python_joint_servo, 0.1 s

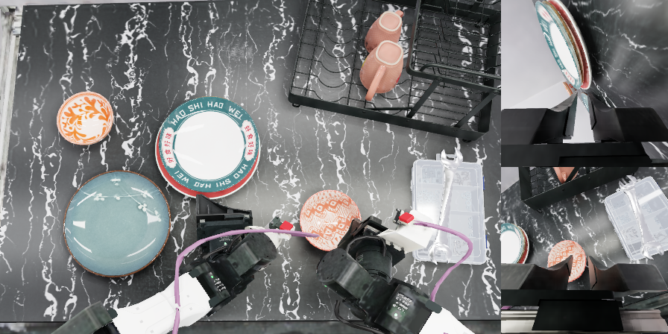R joints 53 67 36 -29 53 71, 244 -171 112, 82 -25 -52, -42 -88 -23, 35. L joints -55 97 40 3 -47 51, 298 125 60, 82 9 -56, -56 3 -83, 22. Camera 123 39 1025, 25 0 -97, -1 -100 0
right.servo_j([0.923, 1.171, 0.635, -0.514, 0.927, 1.233])
right.gripper.move(0.035)
left.servo_j([-0.956, 1.685, 0.701, 0.054, -0.820, 0.898])
left.gripper.move(0.022)

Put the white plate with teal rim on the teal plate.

right.gripper.move(0.034)
left.servo_j([-0.917, 1.717, 0.749, 0.138, -0.756, 0.948])
